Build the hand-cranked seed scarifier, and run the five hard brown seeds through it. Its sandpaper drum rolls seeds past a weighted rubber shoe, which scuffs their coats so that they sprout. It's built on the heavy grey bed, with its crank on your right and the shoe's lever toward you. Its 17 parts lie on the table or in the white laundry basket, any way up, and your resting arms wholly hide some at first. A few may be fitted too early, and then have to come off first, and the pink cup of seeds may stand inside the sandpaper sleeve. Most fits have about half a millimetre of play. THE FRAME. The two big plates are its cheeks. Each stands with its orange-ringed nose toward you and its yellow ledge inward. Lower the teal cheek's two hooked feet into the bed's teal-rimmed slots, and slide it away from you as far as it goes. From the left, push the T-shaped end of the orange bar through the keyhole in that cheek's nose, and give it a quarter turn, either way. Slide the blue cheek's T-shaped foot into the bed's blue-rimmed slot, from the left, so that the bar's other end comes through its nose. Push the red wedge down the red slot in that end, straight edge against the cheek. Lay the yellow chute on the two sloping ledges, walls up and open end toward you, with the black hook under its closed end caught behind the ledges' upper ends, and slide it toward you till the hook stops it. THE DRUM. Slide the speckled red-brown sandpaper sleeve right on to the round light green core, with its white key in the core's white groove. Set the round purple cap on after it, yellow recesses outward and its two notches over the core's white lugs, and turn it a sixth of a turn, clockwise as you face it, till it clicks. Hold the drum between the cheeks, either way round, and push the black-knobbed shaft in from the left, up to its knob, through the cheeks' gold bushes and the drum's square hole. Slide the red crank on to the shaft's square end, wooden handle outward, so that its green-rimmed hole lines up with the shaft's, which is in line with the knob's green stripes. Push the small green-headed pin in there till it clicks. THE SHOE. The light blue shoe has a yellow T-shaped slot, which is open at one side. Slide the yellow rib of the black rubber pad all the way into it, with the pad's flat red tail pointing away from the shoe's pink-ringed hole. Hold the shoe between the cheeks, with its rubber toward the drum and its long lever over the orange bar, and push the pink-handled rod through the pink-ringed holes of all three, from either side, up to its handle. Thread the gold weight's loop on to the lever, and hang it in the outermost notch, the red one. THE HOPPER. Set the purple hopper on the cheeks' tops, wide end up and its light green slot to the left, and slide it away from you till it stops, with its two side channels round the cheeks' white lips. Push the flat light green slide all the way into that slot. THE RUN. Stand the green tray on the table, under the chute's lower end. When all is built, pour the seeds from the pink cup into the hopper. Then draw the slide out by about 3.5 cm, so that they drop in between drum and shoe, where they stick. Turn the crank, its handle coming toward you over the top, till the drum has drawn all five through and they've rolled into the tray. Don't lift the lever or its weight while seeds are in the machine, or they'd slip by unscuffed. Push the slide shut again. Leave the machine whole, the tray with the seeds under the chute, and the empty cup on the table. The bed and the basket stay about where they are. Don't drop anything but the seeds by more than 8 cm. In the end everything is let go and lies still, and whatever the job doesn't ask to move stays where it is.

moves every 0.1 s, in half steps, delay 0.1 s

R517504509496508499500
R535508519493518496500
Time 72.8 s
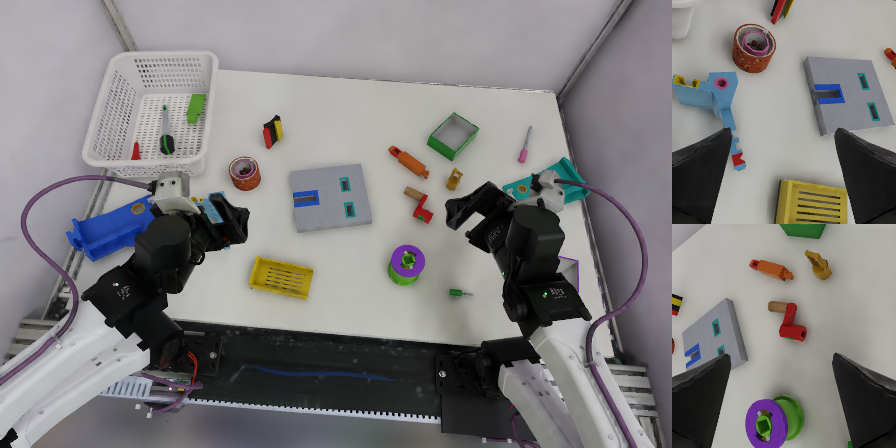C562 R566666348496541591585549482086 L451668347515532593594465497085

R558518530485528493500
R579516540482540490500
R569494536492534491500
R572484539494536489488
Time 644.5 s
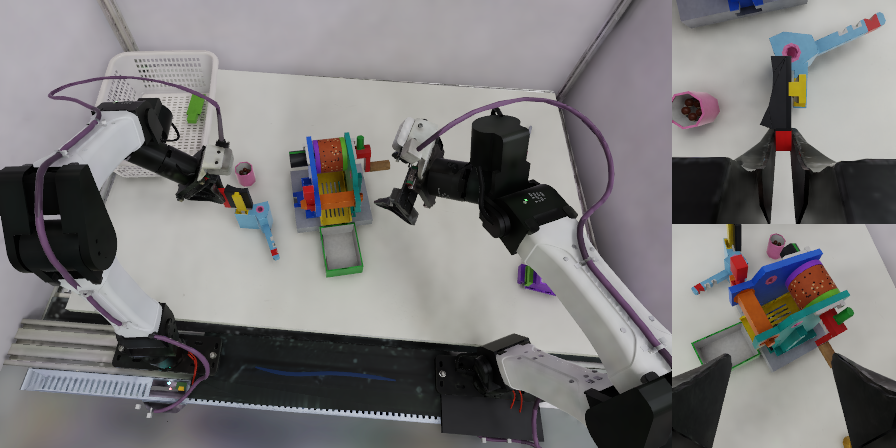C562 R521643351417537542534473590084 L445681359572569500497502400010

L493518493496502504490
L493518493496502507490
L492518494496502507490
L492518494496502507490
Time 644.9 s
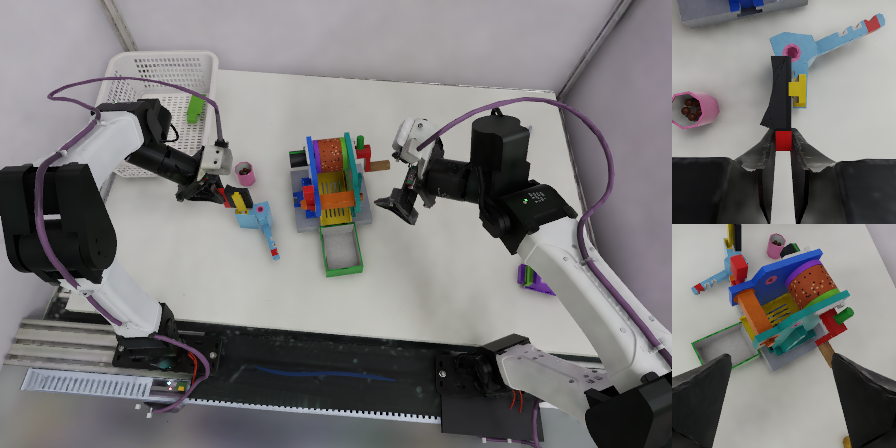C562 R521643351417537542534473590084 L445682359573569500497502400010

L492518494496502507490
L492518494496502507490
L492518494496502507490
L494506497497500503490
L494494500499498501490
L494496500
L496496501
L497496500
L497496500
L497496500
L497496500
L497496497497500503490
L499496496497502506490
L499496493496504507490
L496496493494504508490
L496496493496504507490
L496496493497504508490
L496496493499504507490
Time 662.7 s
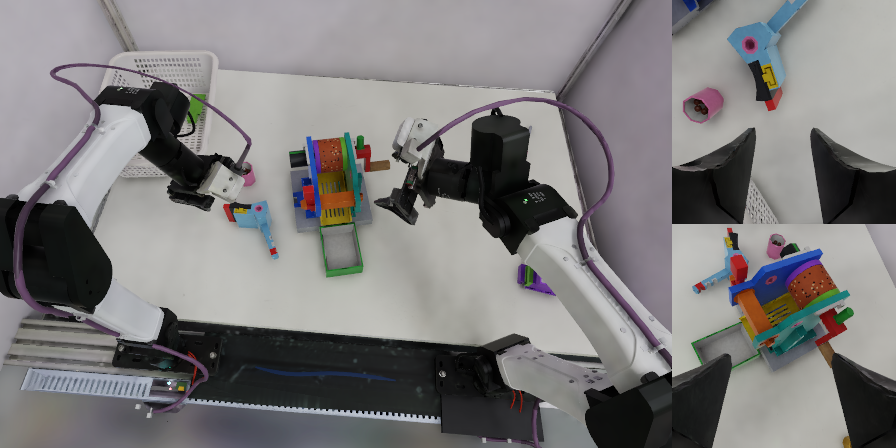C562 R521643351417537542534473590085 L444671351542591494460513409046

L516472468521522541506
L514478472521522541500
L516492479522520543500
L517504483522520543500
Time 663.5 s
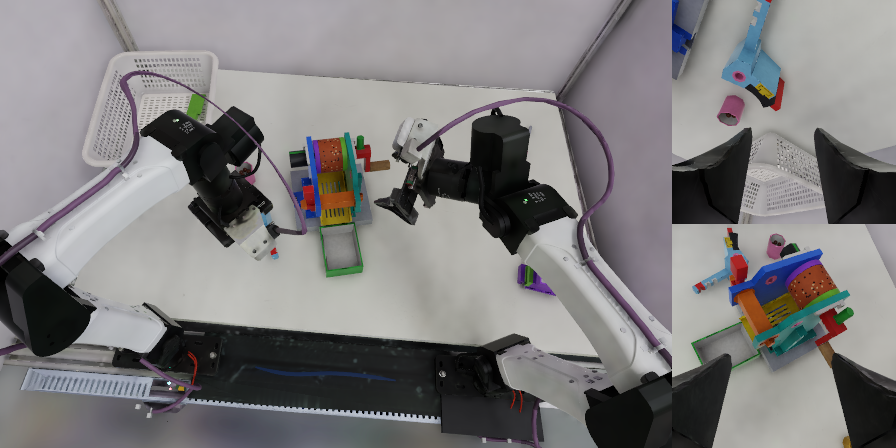C562 R521643351417537542534473590085 L453667341505600507427508432051

L540560500532520538500
L542562500534520537500
L542562498536520534500
L545558495539522531500
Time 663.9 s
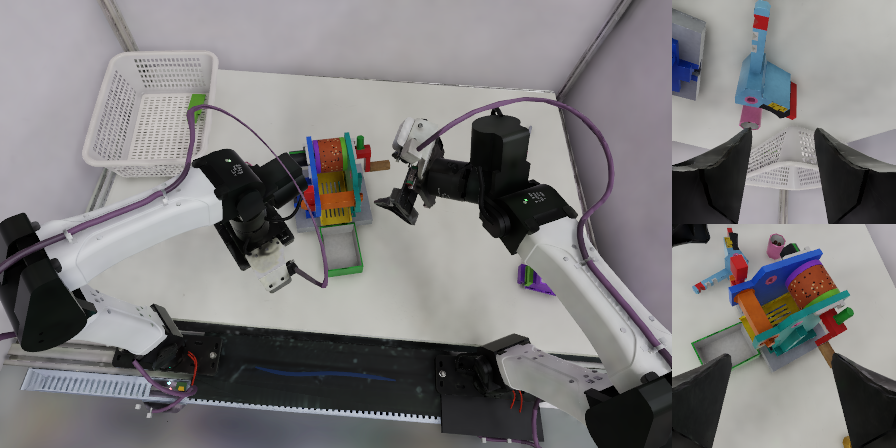C562 R521643351417537542534473590085 L461674338490598520416502447051

L543552492542520526500
L540544492541520522500
L525532500534510514500
L514534509528506509500
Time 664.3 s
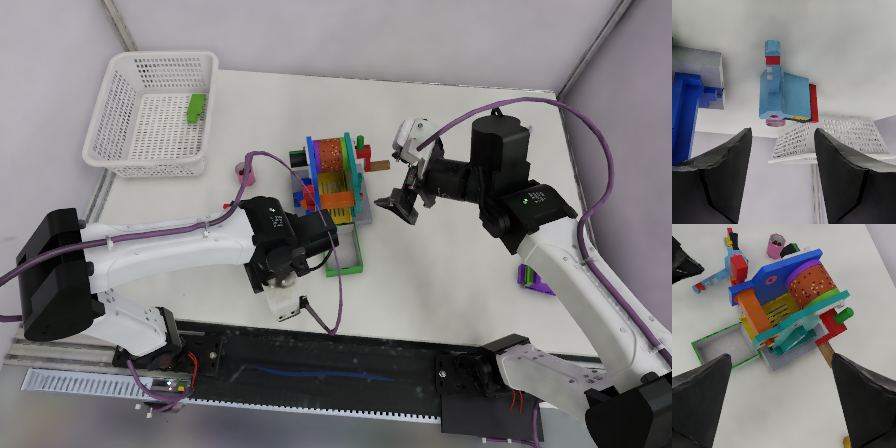C562 R521643351417537542534473590085 L468679334484592536408499461051

L503540517523500506500
L500546517520502506500
L503542514516502504500
L503536514514502503500
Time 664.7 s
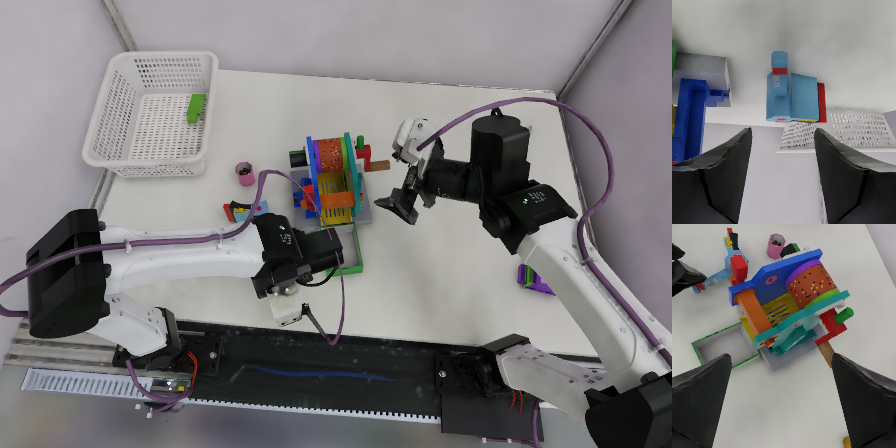C562 R521643351417537542534473590085 L468683336482589542408499462051

L501530513510500502500
L497532514508500503500
L494532514507500504500
L491534514506500506500
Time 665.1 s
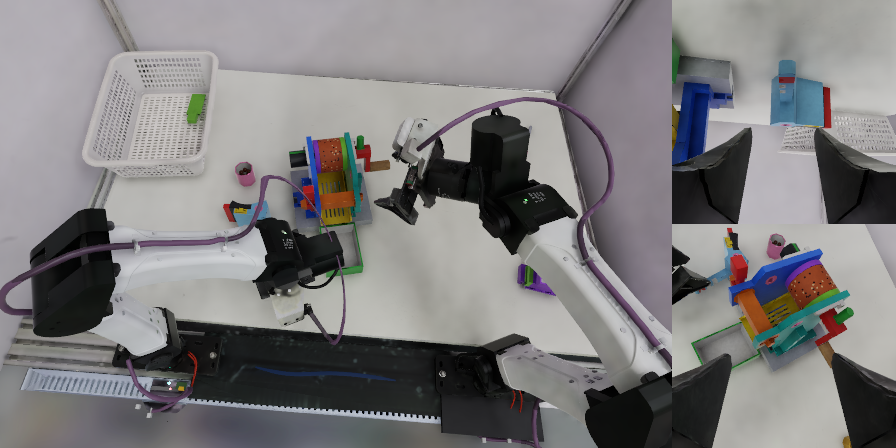C562 R521643351417537542534473590085 L469686337484588544408502462051

L490528513506500506500
L491524511506500506500
L491520508506500506500
L490520507506500506500
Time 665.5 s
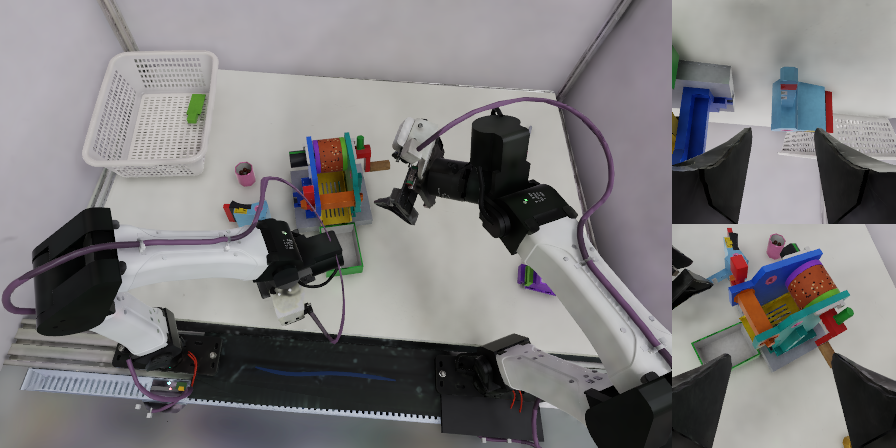C562 R521643351417537542534473590085 L469687338484588544408502462051

L489520506504500507500
L489520506506500509500
L491516506504500507500
L496508504
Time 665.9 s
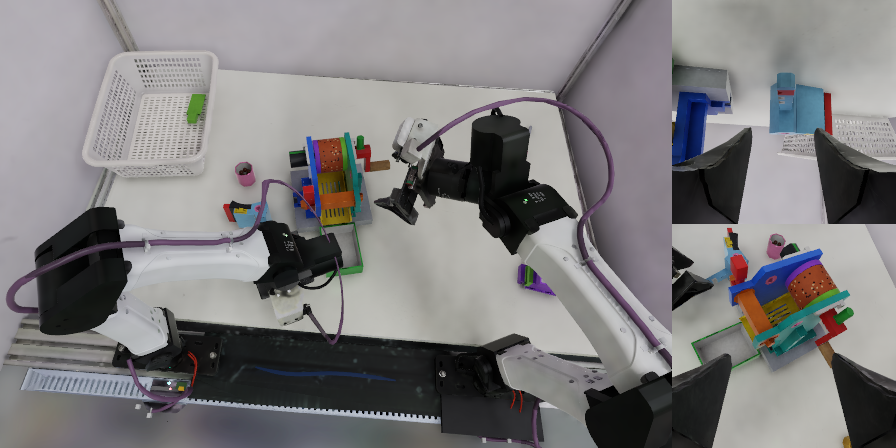C562 R521643351417537542534473590085 L468689338481587545407500462051

hold
hold
hold
hold
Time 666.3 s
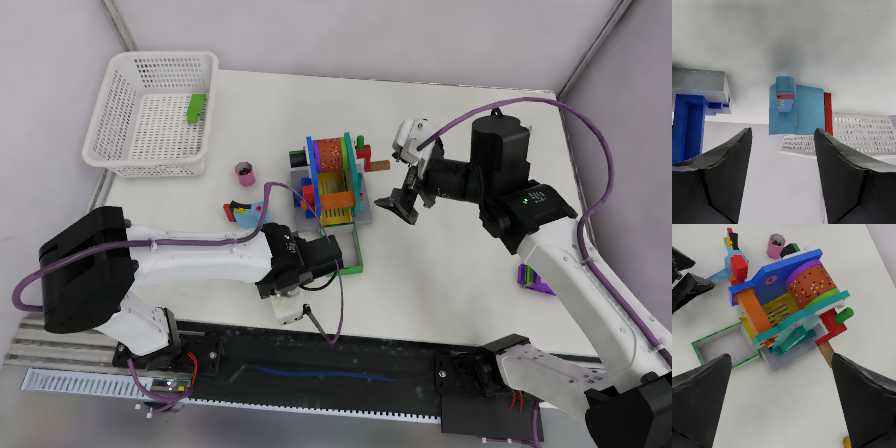C562 R521643351417537542534473590085 L468689339481587546407500462051

hold
L497512503500500500488
L496524507499500501488
L496532513497500500491
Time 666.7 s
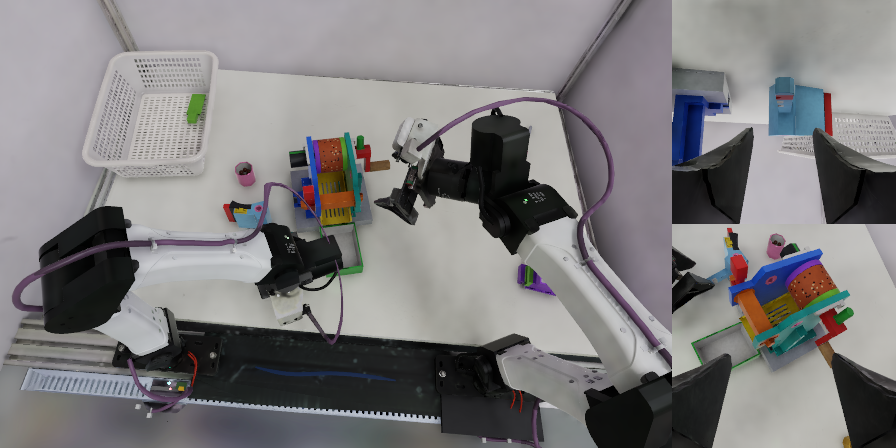C562 R521643351417537542534473590085 L467690339481587546408500462040

L497536517
L500534517
L503532514
L507526513
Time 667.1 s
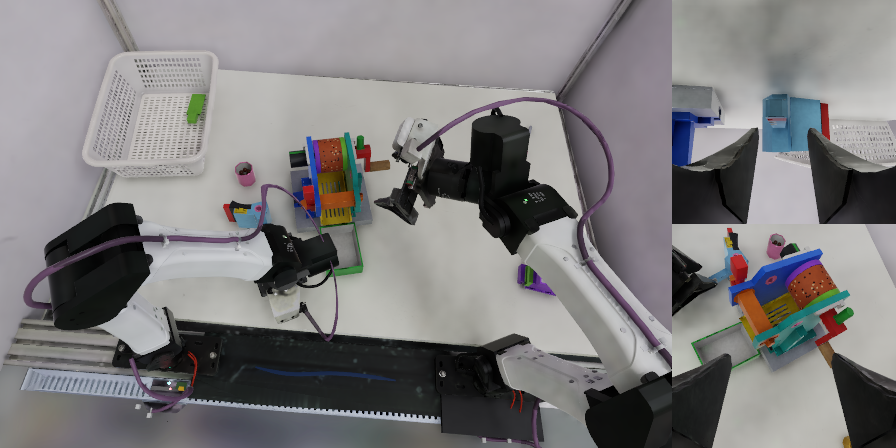C562 R521643351417537542534473590085 L465695341479587546408499461040

L508522511
L507516507
L506512503
L506508500
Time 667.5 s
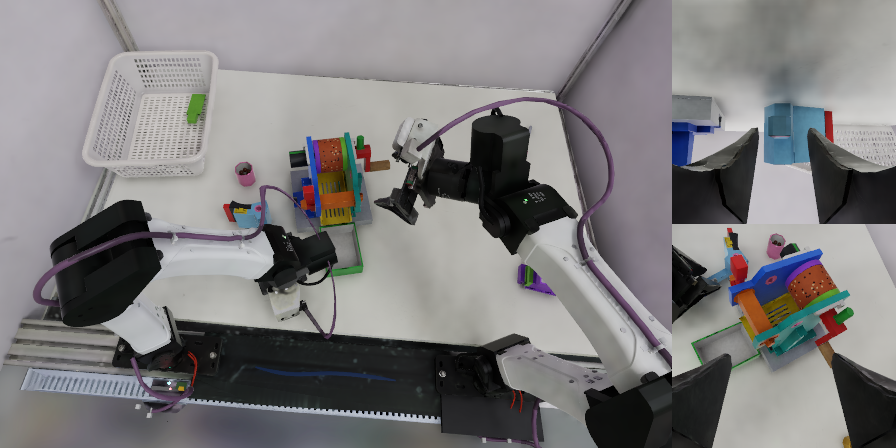C562 R521643351417537542534473590085 L465697342480587546408500462040

L506506500
L504506499
L503506497
L501504499
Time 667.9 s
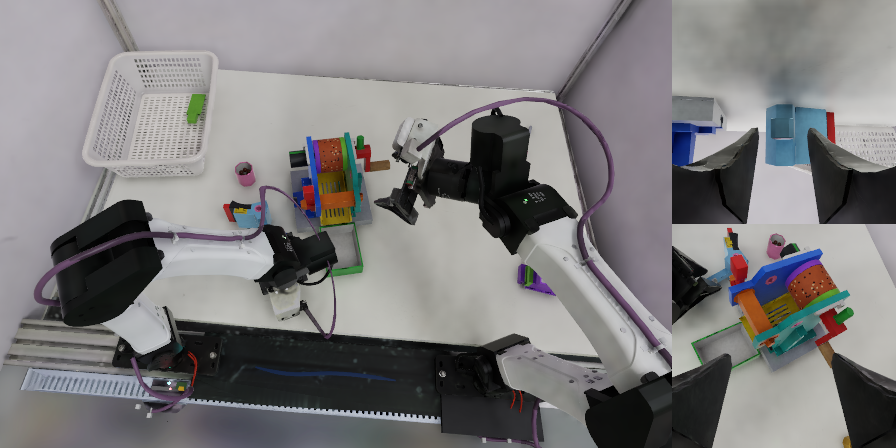C562 R521643351417537542534473590085 L466698343481586546408500462040

L501504499
L501502499499500499460
L503502497499500499460
L503502497500500500474
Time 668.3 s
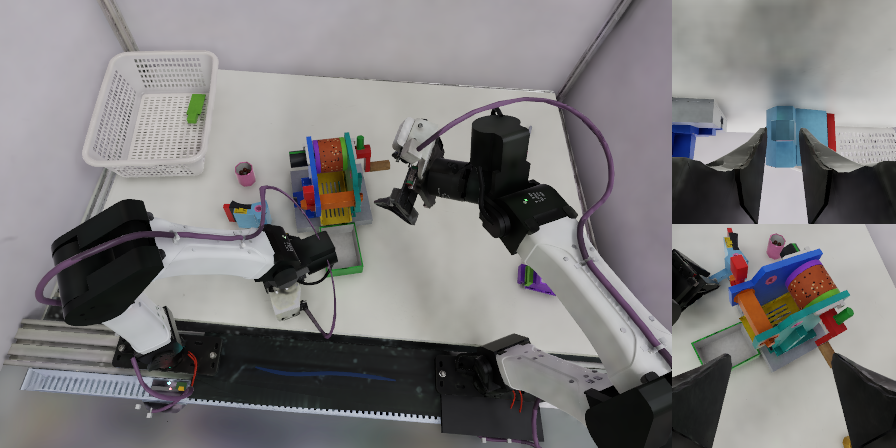C562 R521643351417537542534473590085 L466698343481587546408500462020

L501502499500500500486
L501502499500500500486
L501502499500500500486
L501488499
L501474499
L501454499
L501434499
L501424499
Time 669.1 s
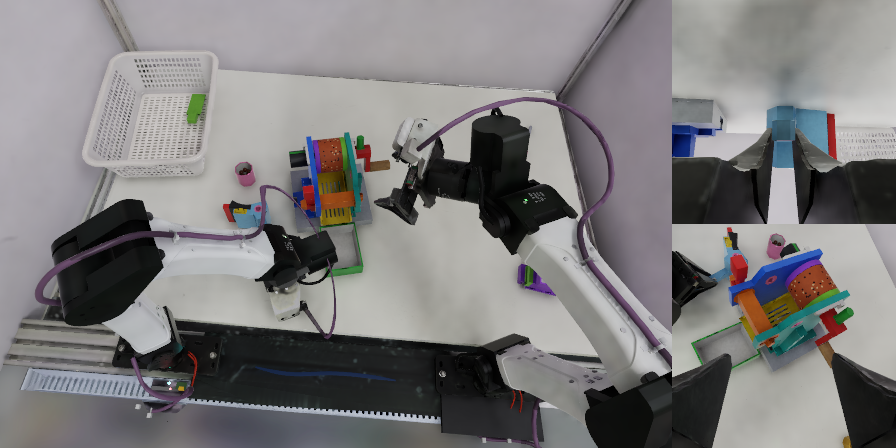C562 R521643351417537542534473590085 L465697342480588543407498462014

L503418506
L503432509507500499490
L500448508507500499490
L501460510507500499490
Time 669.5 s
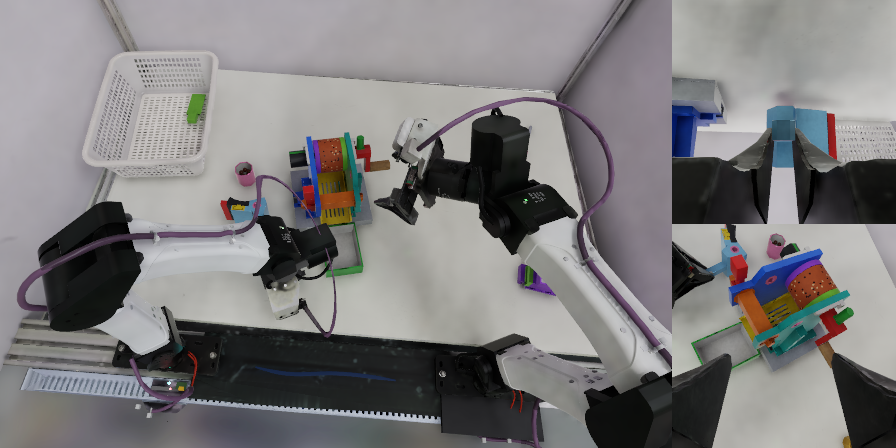C562 R521643351417537542534473590085 L465692341480589542407497462014

L503462511510500499490
L507460513511500497490
L506460514511500497490
L506462514511500497490
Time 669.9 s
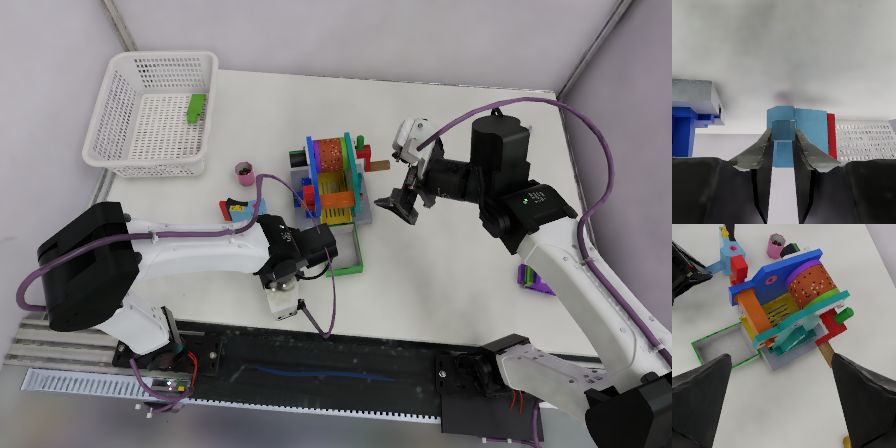C562 R521643351417537542534473590085 L465691341480589541407497462014

L503472511510500499490
L500484508508500500490
L497494506
L499498504
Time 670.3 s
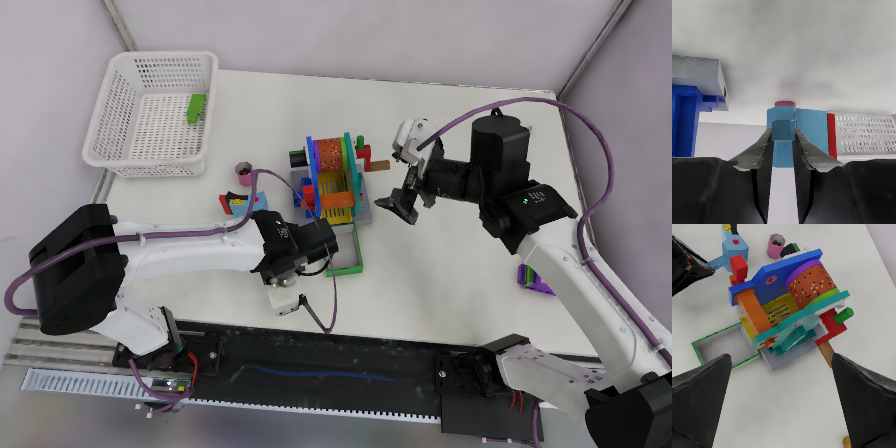C562 R521643351417537542534473590085 L466687342481588545408500462014

hold
hold
hold
hold
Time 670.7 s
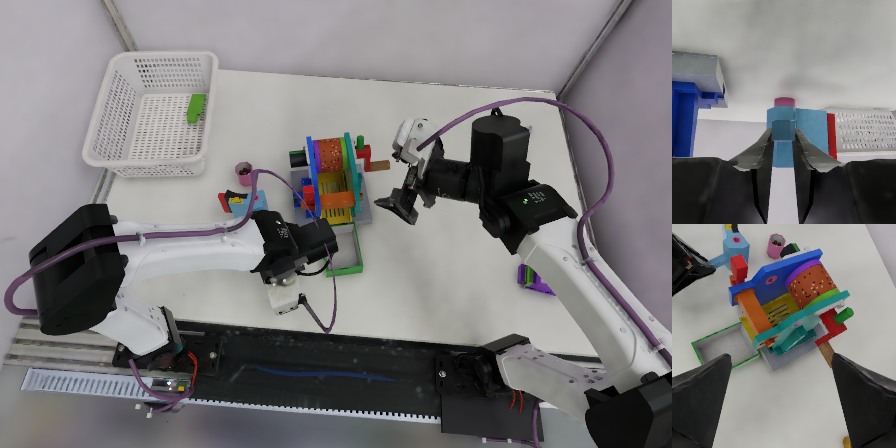C562 R521643351417537542534473590085 L466687343481587545408499462014

hold
L507474501
L514446506
L518400507
L515370507
L506356497500498494490
L493356490502496490490
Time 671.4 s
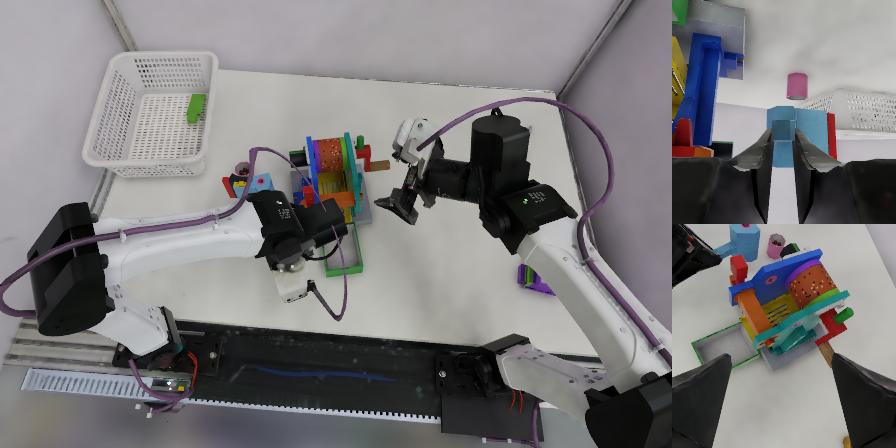C562 R521643351417537542534473590085 L472669346486587548408506462014

L493384484502494479490
L500408480503492469490
L511438483503490460490
L526454486505490453490
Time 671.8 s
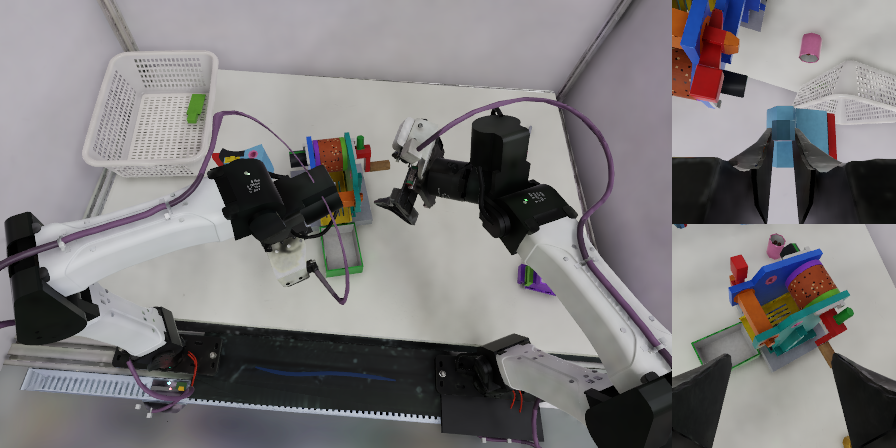C562 R521643351417537542534473590085 L471652345494585552410518461014

L538464490503492446490
L551464495505492439490
L559464498505494434490
L564468499505496434490
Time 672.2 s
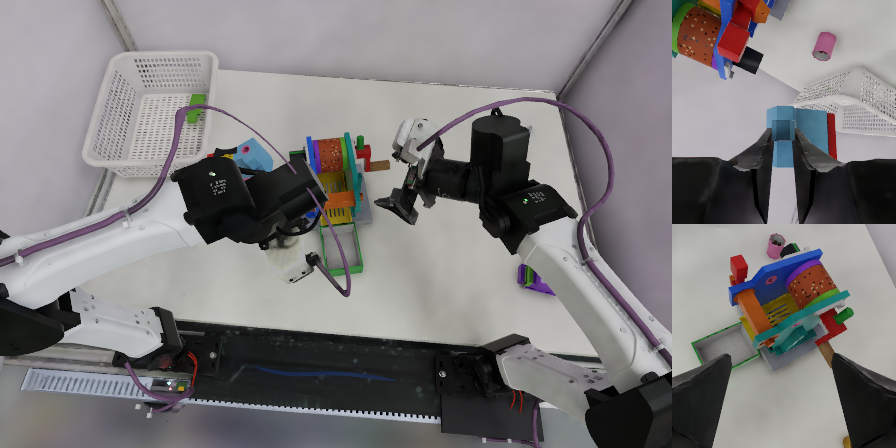C562 R521643351417537542534473590085 L473644344512581557419541458014

L565472498505498434490
L568474498503500435490
L571470498503502432490
L572464499503502429490
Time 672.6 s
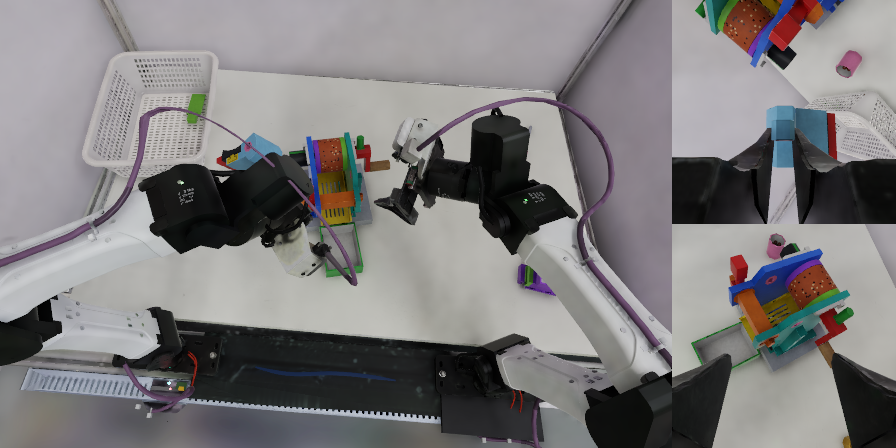C562 R521643351417537542534473590085 L478640343530573562434562458014

L572458496505504428490
L572450496505506428490
L572442494505508425490
L571436495505510425490
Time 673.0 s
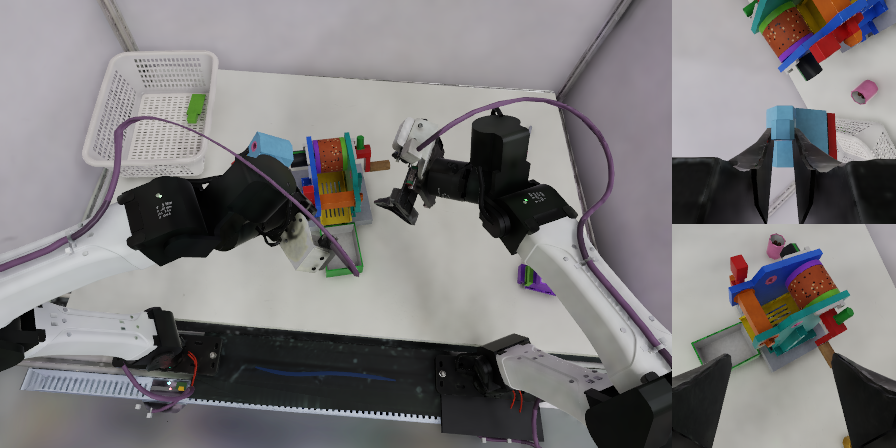C562 R521643351417537542534473590085 L482635343546561565454579459014

L571432492506512424490
L569426491506514424490
L568424489508516422490
L567418488508518422490
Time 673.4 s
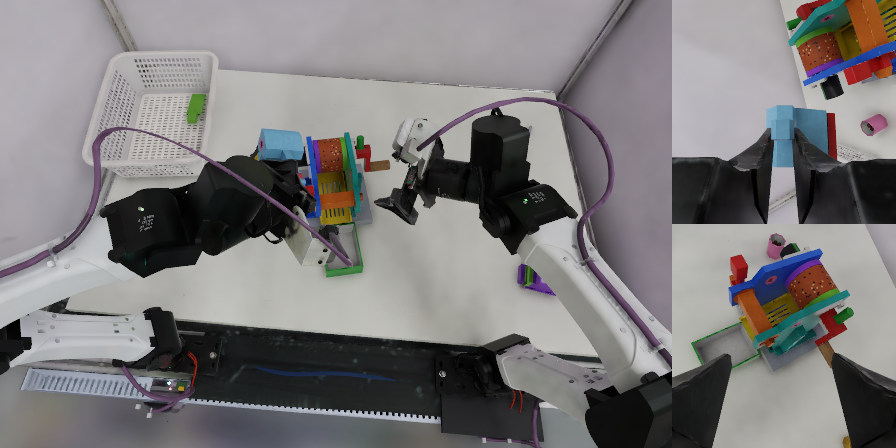C562 R521643351417537542534473590085 L486629342560544567476589462014

L564420491509518424490
L562420492511518425490
L568438501510518434490
L572454508512520441490
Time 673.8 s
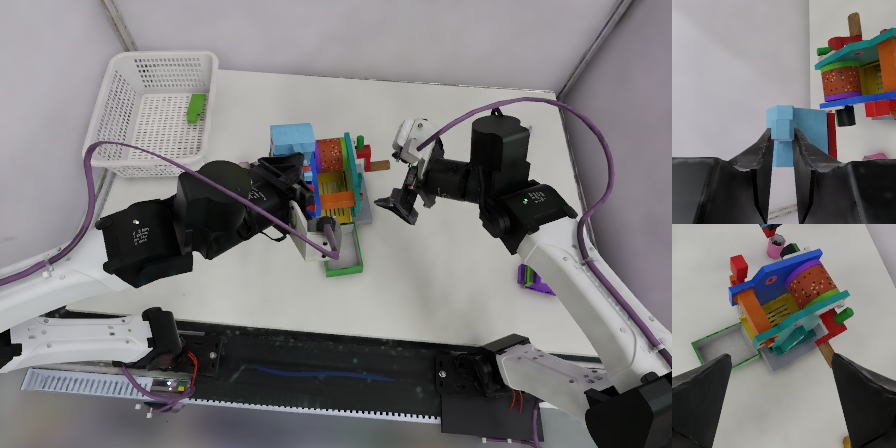C562 R521643351417537542534473590085 L491625342569527567498593464014

L573478512510518453490
L571492518510518462490
L563498516509516469490
L552484510509516472490
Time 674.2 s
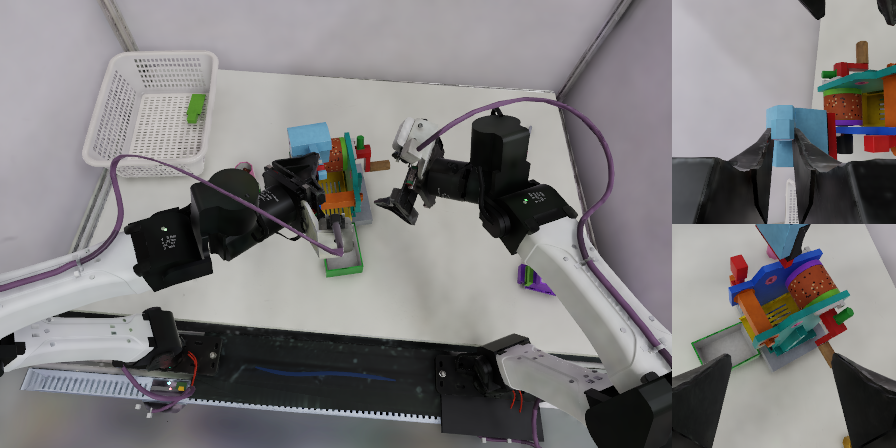C562 R521643351417537542534473590085 L497630345572520566506593465014

L544478505509516472490
L538474499510516473490
L535482499509516475490
L535488499509514477490
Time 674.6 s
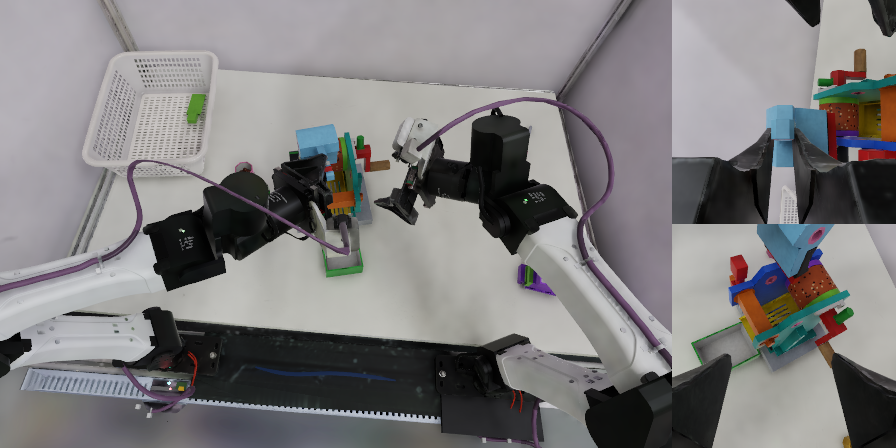C562 R521643351417537542534473590085 L499632346573518566509593465014

L534486497507514479490
L533484496507514479490
L531484495507514479490
L531486495507514479490
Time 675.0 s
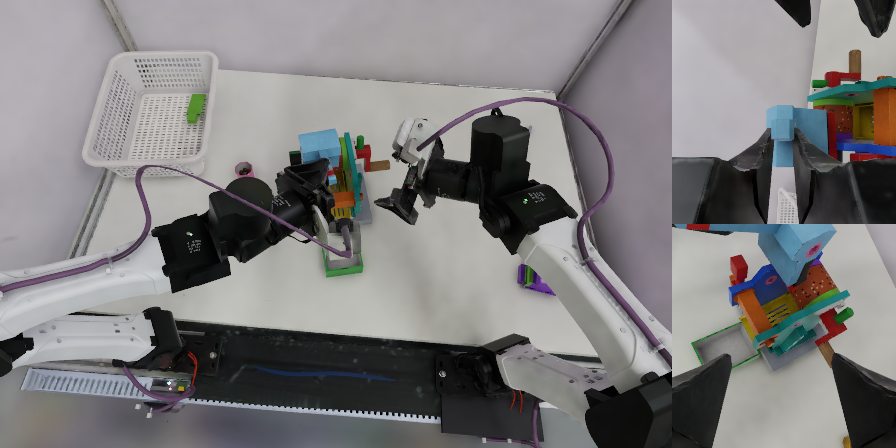C562 R521643351417537542534473590085 L499635347573517566509593466014

L531484495509514480490
L530484493507514482490
L528484495506514483490
L527486493506514486490
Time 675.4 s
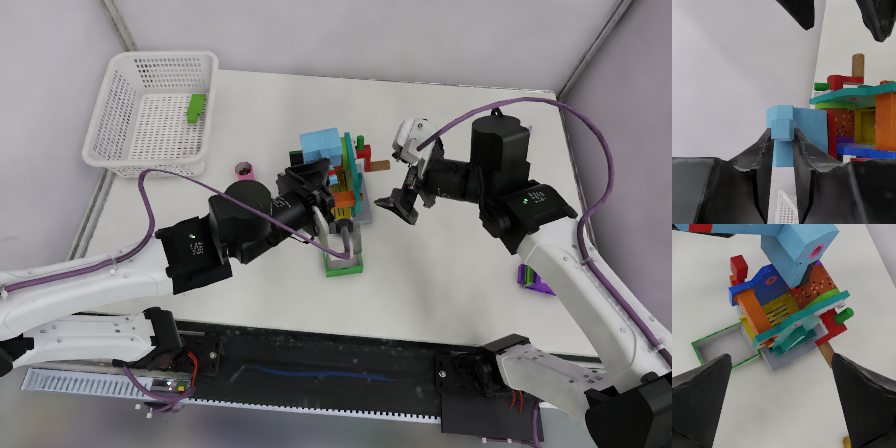C562 R521643351417537542534473590085 L500635347573515566512594467014

L527486493506514486490
L527486493506514486490
L526484492504514487490
L523484492503514489490
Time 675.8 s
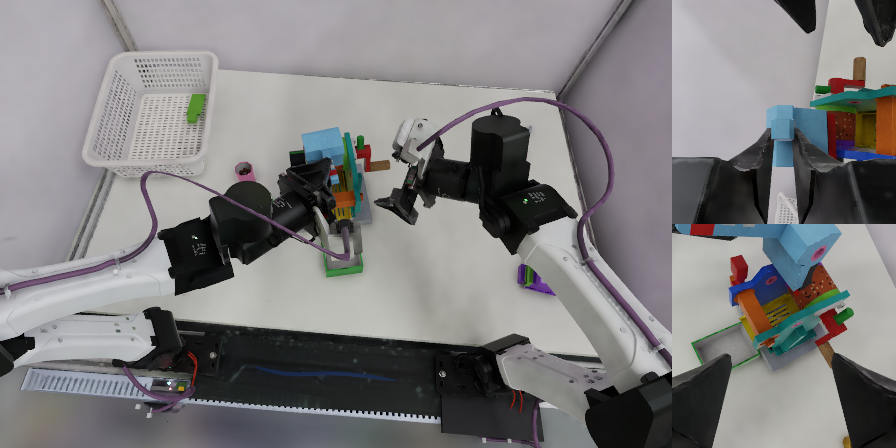C562 R521643351417537542534473590085 L501635347574512566513594468014

L517486492502512490490
L511486494503508492490
L506488497501504493490
L500488500
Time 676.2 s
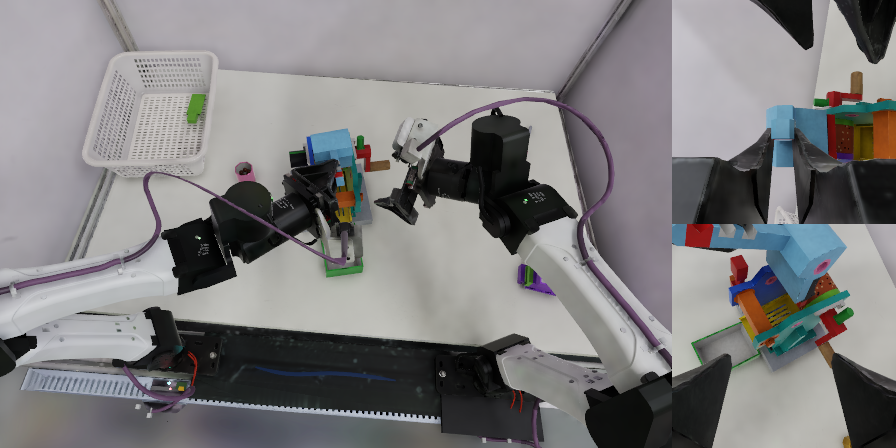C562 R521643351417537542534473590085 L504634346579510561514593467014

L497488503
L496486504
L494486506
L496488504
